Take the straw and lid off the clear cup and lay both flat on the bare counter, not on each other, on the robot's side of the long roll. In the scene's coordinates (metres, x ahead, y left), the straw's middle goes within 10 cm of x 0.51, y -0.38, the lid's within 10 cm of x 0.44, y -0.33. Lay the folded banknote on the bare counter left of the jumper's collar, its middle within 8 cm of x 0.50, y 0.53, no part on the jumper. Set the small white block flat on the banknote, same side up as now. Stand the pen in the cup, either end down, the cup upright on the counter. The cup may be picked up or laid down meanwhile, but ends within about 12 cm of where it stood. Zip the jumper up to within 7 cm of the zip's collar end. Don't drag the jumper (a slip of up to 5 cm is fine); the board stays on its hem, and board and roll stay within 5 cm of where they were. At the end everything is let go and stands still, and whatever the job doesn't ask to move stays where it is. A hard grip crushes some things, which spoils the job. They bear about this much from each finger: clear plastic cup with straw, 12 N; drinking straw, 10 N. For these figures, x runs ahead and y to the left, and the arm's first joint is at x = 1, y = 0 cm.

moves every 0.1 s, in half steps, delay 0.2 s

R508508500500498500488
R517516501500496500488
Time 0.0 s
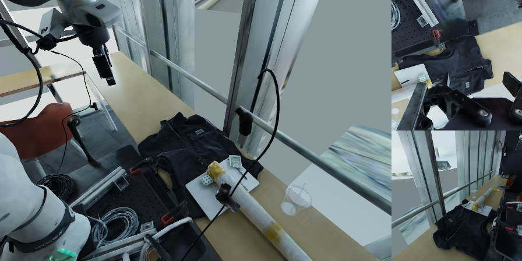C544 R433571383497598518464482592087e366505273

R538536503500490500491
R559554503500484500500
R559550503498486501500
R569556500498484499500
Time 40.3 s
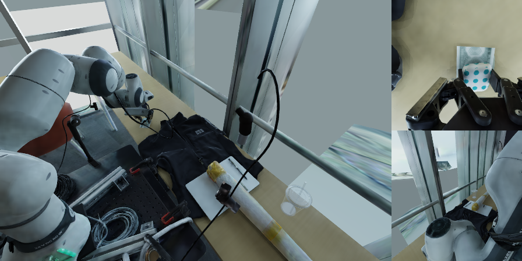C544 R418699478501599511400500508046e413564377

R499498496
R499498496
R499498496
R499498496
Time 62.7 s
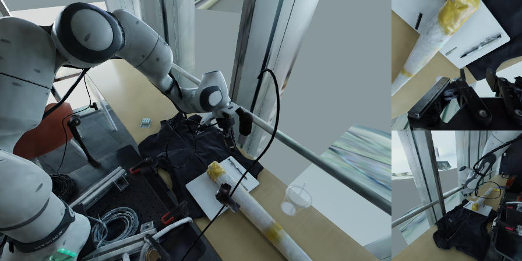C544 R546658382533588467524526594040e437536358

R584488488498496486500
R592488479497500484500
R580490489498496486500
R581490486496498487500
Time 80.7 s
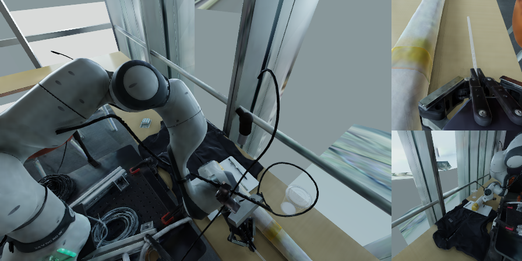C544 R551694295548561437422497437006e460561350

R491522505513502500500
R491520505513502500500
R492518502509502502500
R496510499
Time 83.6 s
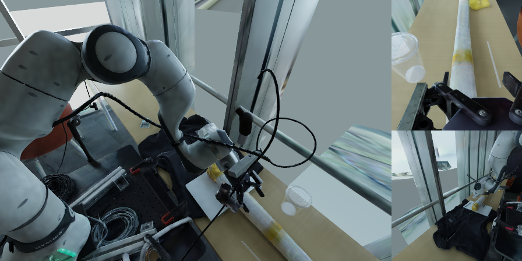C544 R558668326555553436423503436087e451544352

R571520550483490492500
R575524551483488492500
R579526550484486494500
R580524545486486494500
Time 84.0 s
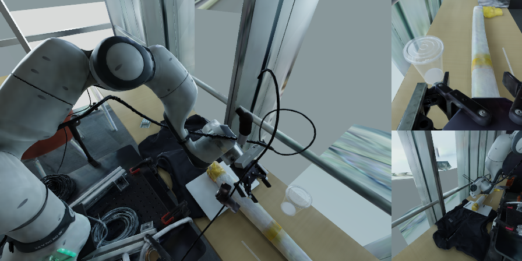C544 R570668335563546437428503430087e453552354

R575522536486488494500
R565520531488490495500
R555516525488492495500
R537512518489494497500
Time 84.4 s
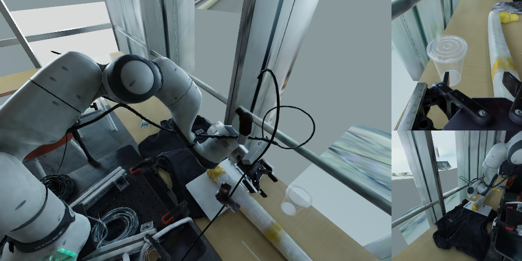C544 R580671340568542440433503426087e456560355

R530510516489496499500
R525510514491496498500
R524508510492496500500
R521510508492498500500
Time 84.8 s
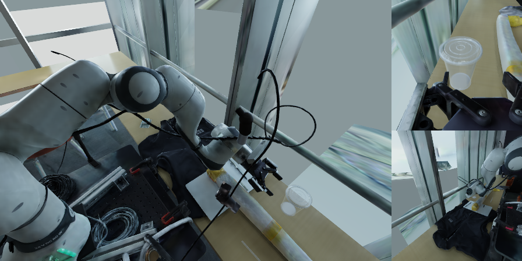C544 R584672342570540441435502424087e457565354

R519510507492498500500
R515510508492498500500
R512510505494500502500
R509510503494500502500
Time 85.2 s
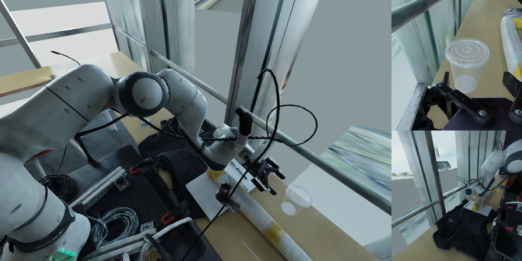C544 R588672343571539442436502423087e459568353

R507508502494500502500
R501510502494502502500
R497510503494502502500
R495510504495502504500
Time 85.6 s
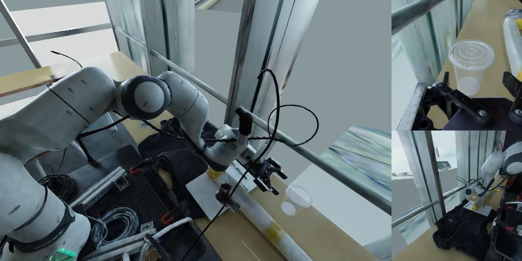C544 R590672343572538442436503423087e459569352

R493510504495502504500
R492508502495502504500
R492508502
R494506500
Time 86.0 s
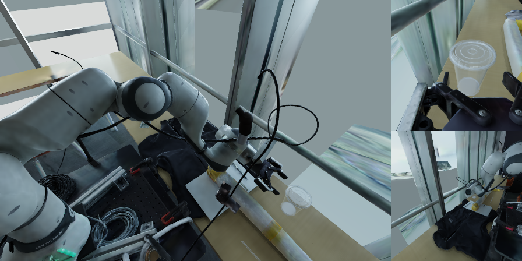C544 R590672344572538442437501423087e460570352

R496504499
hold
hold
hold
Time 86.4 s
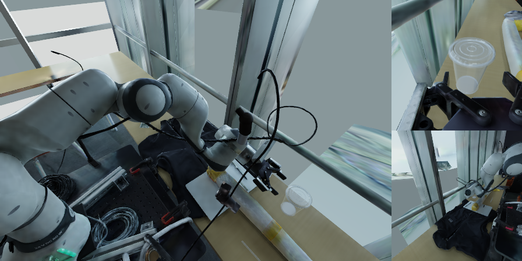C544 R589673344571538441436500423087e460571352

hold
R501498498
R505498496
R512498490
R518498484
R525498480
R529500477
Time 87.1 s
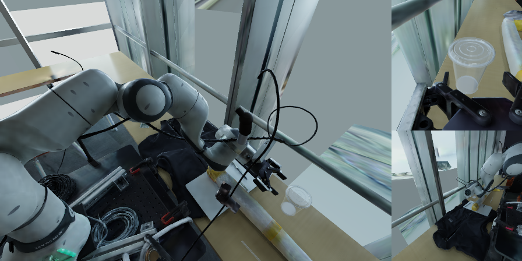C544 R590673343571538440436500423087e460571352

R528500481
R523502487
R521504492
R519504494
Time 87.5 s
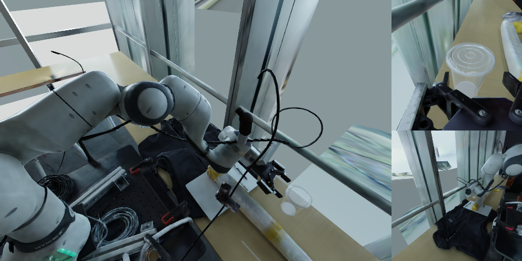C544 R593672339570537439435499424087e462572350

R521506494
R517506495
R517506495
R515506495
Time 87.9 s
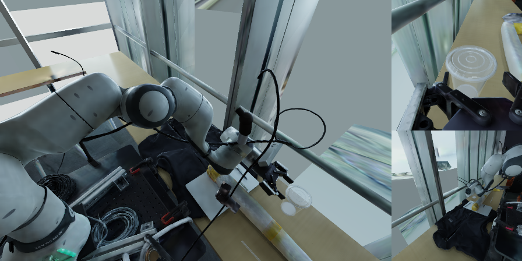C544 R595672338570537439435499424087e463573349

R512506499
R511506501
R509506503
R507506504
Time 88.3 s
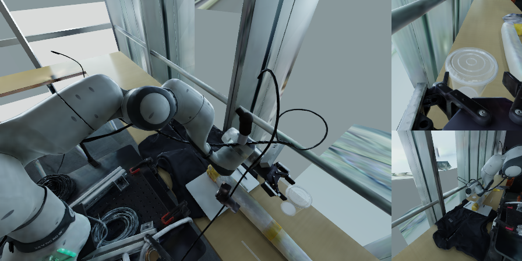C544 R596672337570537439435499424087e463574348

R507506502
R504504501
R504502501
hold
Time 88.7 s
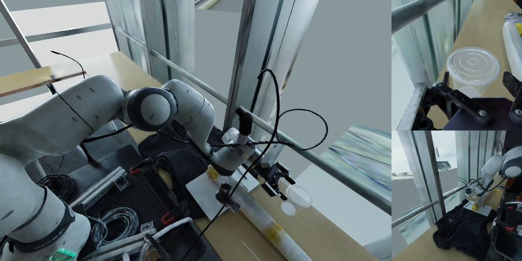C544 R596673338571538440435500424087e464574348

hold
hold
hold
hold
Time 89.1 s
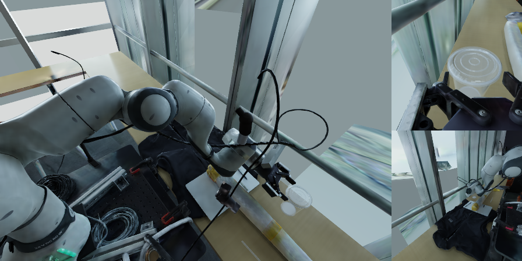C544 R597673338571538441436500423087e464574347

R501500498
R505500494
R506500492
R510500491
R510500491
R510500493
R509502495
R506502498
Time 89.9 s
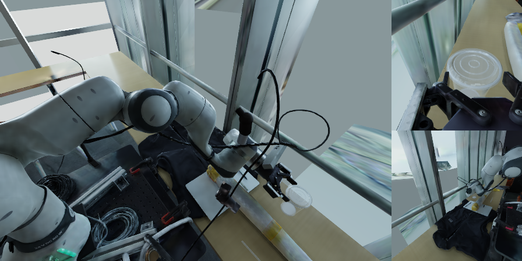C544 R598673336571538440436500423087e464575347

hold
hold
hold
hold
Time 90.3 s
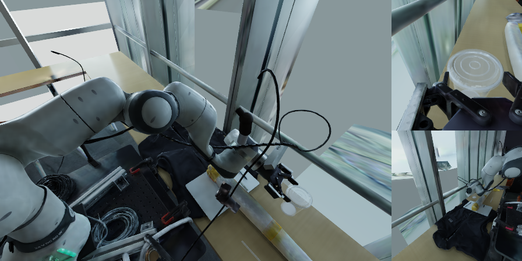C544 R599673336571538441436500423087e465575346

R499500498500500500487
R499500498500500500487
R499500498500500500488
R500500500500500500488
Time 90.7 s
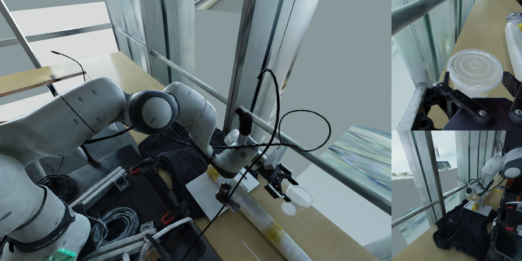C544 R599673336571538441436500423086e465575346

R500500500500500500488
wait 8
R500496500
R500492500
R498482499
R495472497
R484468488500504500490
R472466481500508500490
R457470473500514500490
R442476467500518500490
R431478464500522500490
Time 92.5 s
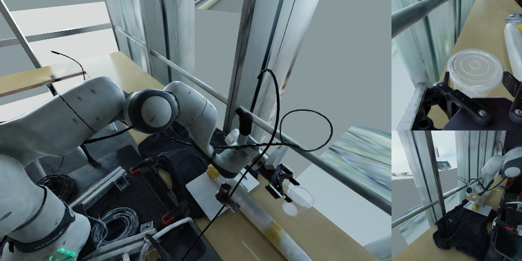C544 R599671334570538440435500424086e464574346

R424478460499524498490
R422476461499524498490
R424476462499524498490
R433476470499520498490
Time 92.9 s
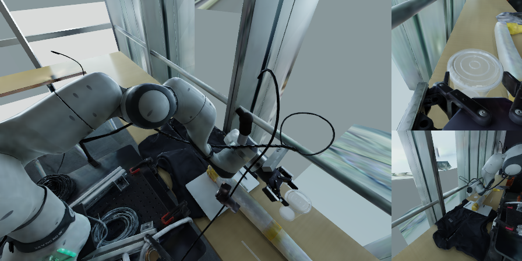C544 R593671330566538435430499429086e463571348

R438478474499518498490
R443480477499518498490
R446482479499516498490
R451482483499514498490
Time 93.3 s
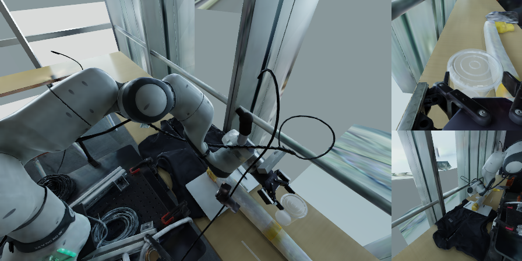C544 R588671326562538431426499433086e462568349

R457486488499512498490
R460488491499512498490
R464490492499512498490
R467490495499510498490
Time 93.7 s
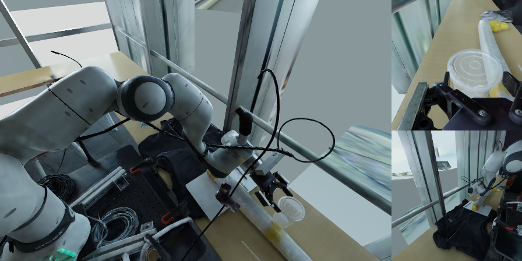C544 R586672324560538430424499435086e462567349

R472492496499510496490
R472490496499508496490
R474490495501508496490
R474490495499508498490
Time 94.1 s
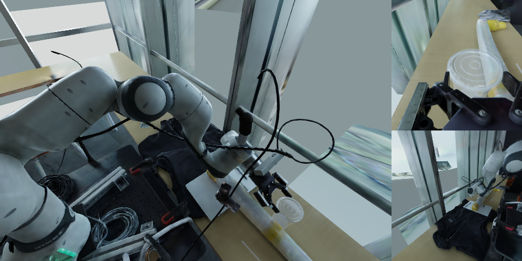C544 R585673324559538429424499436086e462568349

R474490495499508498490
R474490495499508498490
R474490495499508498490
R476490497499506498490
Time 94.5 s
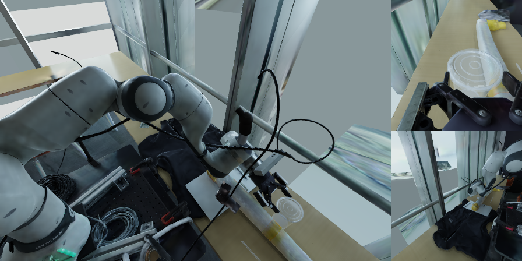C544 R585673324559538429423499436086e462567350

R481490499
R487492500
R494492500
R499494498
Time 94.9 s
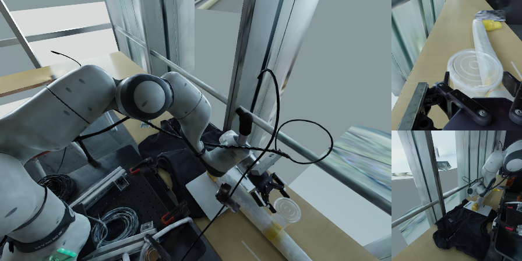C544 R582672324557538427422499438086e461566350

R501496498
R503498497
hold
hold
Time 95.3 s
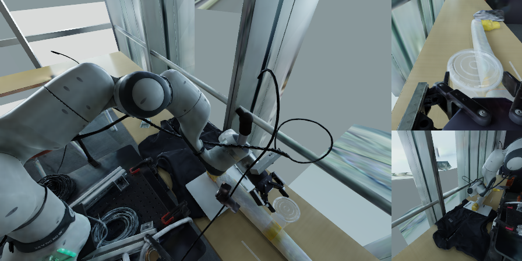C544 R581672324557538427421500438086e461565350

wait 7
R504500499497500503490
R504500499494500508490
R502498499491500513490
R502500501489500518490
R500502500487500520490
R500504500488502522490
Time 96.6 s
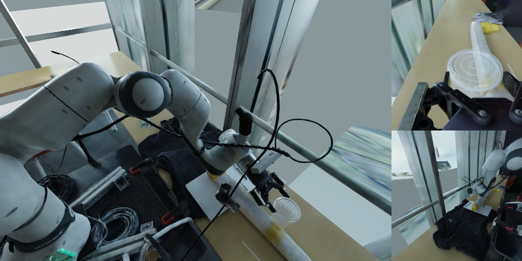C544 R581670323556536425422493438085e461565350

R499506502490502522490
R501502504492502521490
R502498506493502519490
R502486506496502516490
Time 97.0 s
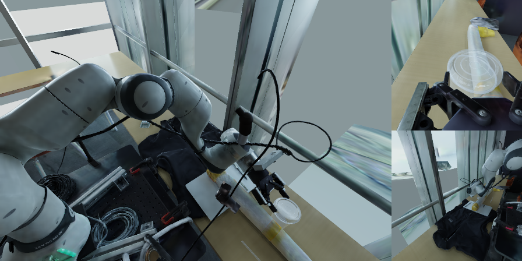C544 R581669322553535423423482439085e461565349

R500476506497502511490
R500474506500502508490
R498476507504502507490
R495486506504502507490
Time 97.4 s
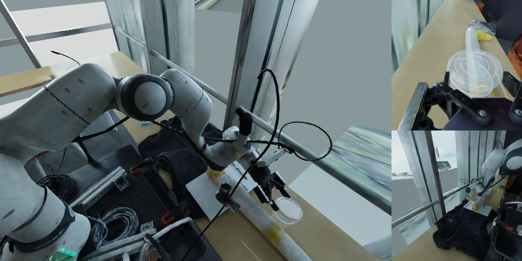C544 R582666322552534422424476440085e462565349

R491494505504502507490
R490502501504504507490
R488506501504504505490
R488506503506504505490
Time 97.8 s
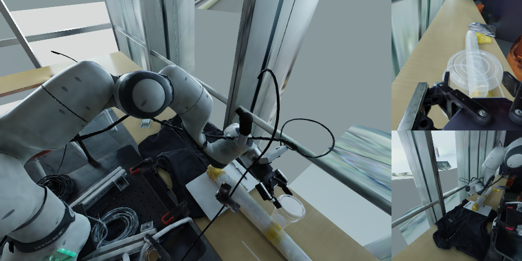C544 R582663323552534422424476439085e462563349

R488508503506502505490
R492504502504502505490
R494502502
hold
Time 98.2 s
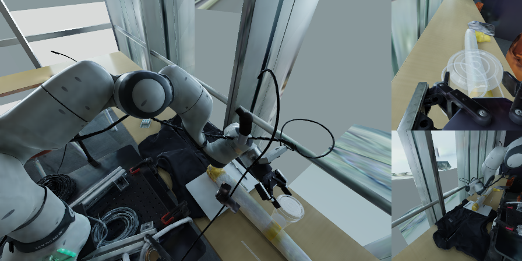C544 R581664323550536421424476440085e462563349

hold
hold
hold
hold
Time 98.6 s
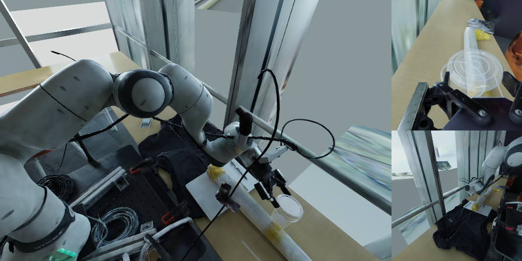C544 R581664323549537421424475440085e462562348

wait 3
R491504497503500497490
R481506493507500496490
R453510483514502492490
R431512477521502486490
R436504479519502486490
R426500476518500484490
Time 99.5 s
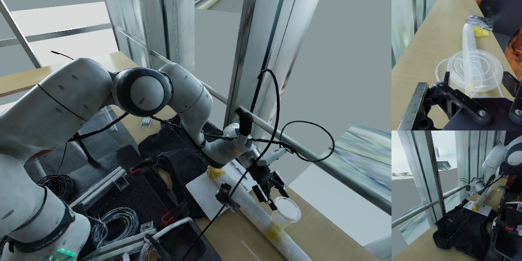C544 R576667321548541422422479441085e461559348

R422500475518500484490
R414502469520500484490
R432498474515500487490
R429504479516500489490
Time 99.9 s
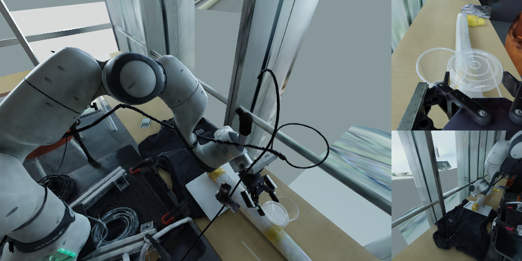C544 R565670318549545425420489441085e457552350

R428510482514498492490
R422516481516498491490
R443508483510498493490
R442510486509498495490
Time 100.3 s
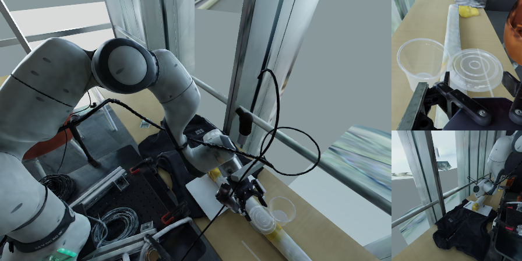C544 R552674315548550428418496442085e454546351

R442514488510498497490
R435522490510498497490
R451514489508498498490
R449518490508498498490
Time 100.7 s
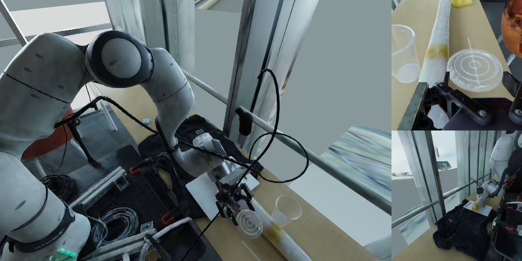C544 R543678313547554430418497443085e452544352

R447524491508498498490
R445528491510498497490
R451536489508498498490
R461538489506498498490
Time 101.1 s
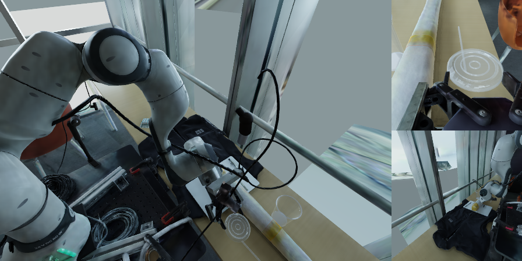C544 R533684312545557432418497443085e450543353

R474538489505496496490
R491528490503496495490
R503530491500496494490
R510530493500496494490
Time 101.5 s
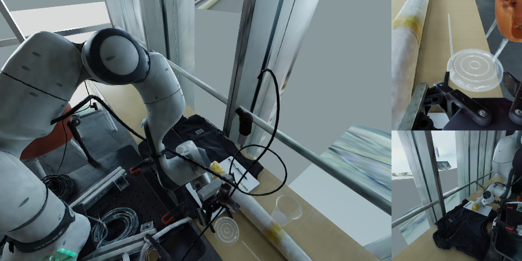C544 R525689311544560433417497444085e449544354

R515532494500496492490
R519530494500496492490
R524524497498494492490
R527524498498494492490
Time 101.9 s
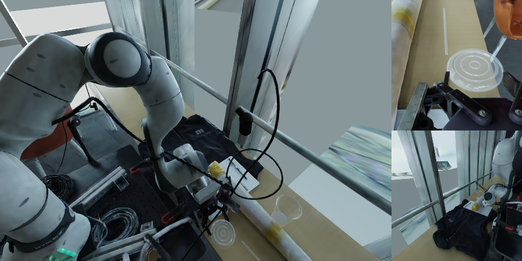C544 R522692310543561433417497444085e450546355

R529524500500494492490
R529524500500494492490
R529524500500494492490
R529522500500496494490
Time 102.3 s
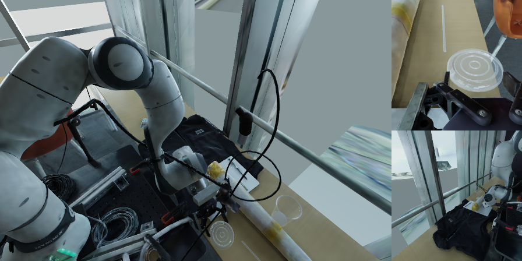C544 R522695310543560433417497444085e450549355

R529518500500496494490
R529514500500496494490
R529512498500496494490
R526510496500496494490
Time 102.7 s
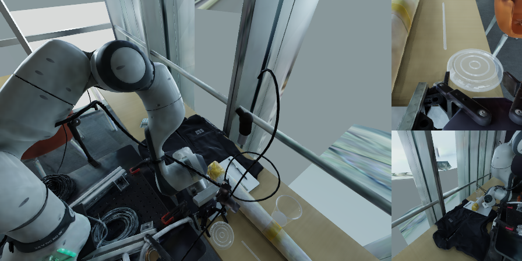C544 R522696310544560433417497444085e450550356

R526510496500496494490
R524508495500496494490
R519506494
R513502494
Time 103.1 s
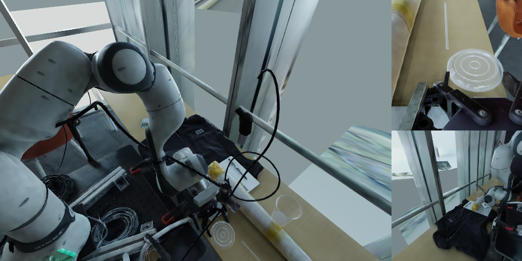C544 R524697310546559434418499443085e451552356

R508500498
R502496501
R499496502
R497496503
